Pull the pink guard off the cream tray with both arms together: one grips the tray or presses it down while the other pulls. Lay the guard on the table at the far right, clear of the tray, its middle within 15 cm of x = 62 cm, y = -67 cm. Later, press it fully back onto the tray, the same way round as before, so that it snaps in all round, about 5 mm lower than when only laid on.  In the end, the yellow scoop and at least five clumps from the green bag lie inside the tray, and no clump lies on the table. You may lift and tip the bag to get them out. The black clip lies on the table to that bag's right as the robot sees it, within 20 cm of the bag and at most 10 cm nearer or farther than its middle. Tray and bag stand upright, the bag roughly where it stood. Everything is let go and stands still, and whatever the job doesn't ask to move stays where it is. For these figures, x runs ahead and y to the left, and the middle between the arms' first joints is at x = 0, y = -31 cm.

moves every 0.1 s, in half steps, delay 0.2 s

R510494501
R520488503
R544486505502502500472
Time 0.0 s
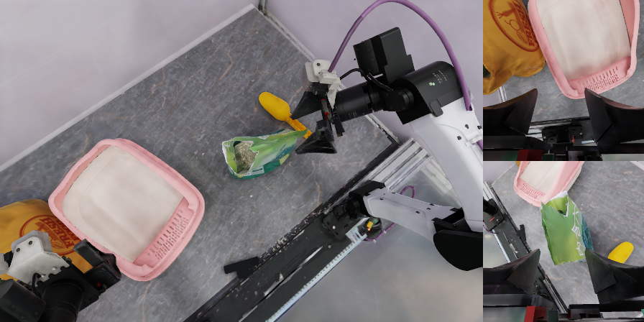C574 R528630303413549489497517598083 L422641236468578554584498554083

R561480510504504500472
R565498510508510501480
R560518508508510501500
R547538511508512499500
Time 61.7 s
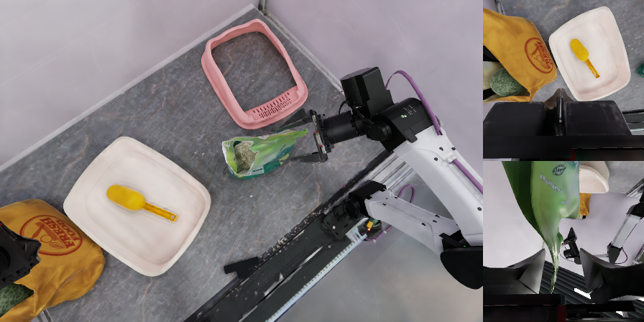C574 R519633297414549485528521406059 L407619249468581550586503551000

R501514518508504499486
R501510514508502499477
R501508514506502498486
R501508512506502498490
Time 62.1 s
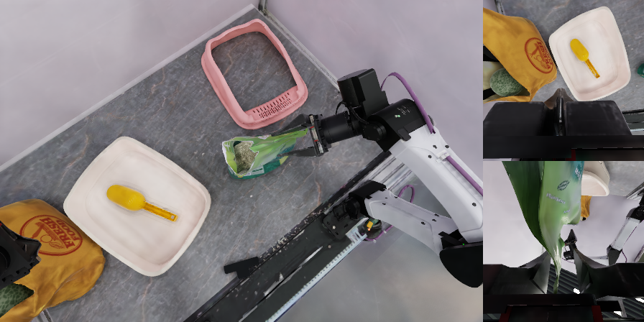C574 R519635298414549486528523407034 L407619249468581550586503551000

R501508512504504498500
R501508510
R501506508
R502504506502502498472
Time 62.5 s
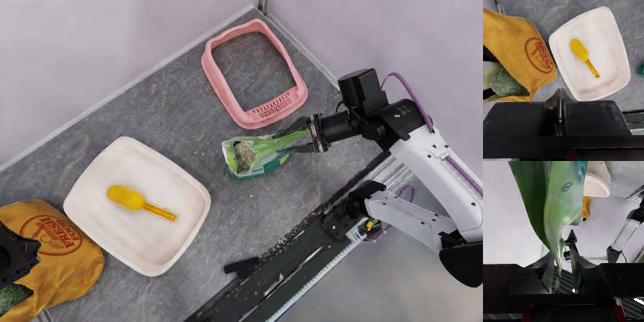C574 R519635299414549487527524407029 L407619249468581550586503551000

R500502504502500498472
R500500502500500498483
R500500498500500498495
R500500498500500498495
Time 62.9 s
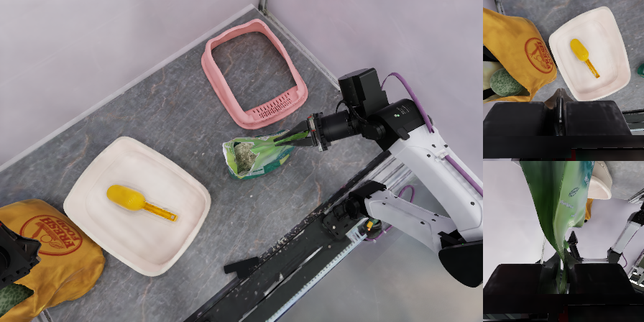C574 R519636300414550489527525407007 L407619249468581550586503551000

R500500498500500500495
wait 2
R500494498
R500488498
R500472500
R500454500
R500428498
R498404496
R497388492503496508495
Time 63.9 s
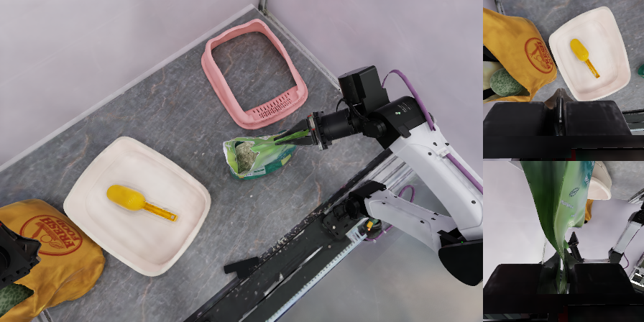C574 R520634300416553489526522406007 L407619249468581550586503551000

R493376490507494514495
R493396488507492518495
R493422486507492518495
R493444486505492518495
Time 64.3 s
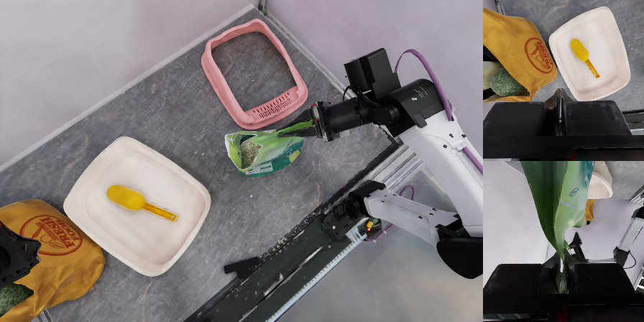C574 R520624302418557491525520405007 L407619249468581550586503551000

R493448484505490518495
R491446487507492520495
R491444489511490523495
R489444489511492523495
